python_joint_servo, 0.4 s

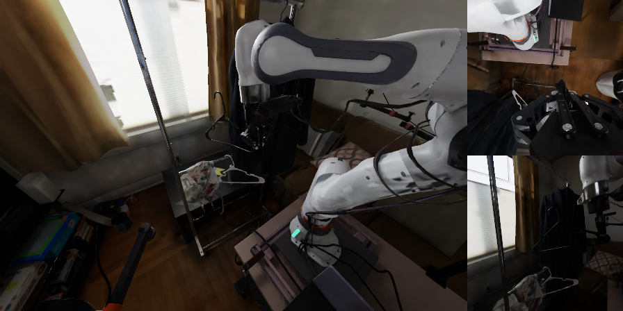R joints 24 -43 5 -132 9 78 25, 205 170 740, -21 -2 -98, -7 100 0, 7. Camera -107 489 1069, 65 -44 -62, -56 -83 0
arm.servo_j([0.426, -0.755, 0.095, -2.307, 0.160, 1.362, 0.432])
arm.gripper.move(0.007)

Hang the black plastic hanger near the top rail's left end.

arm.servo_j([0.406, -0.577, 0.155, -1.886, 0.060, 1.284, 0.462])
arm.gripper.move(0.000)
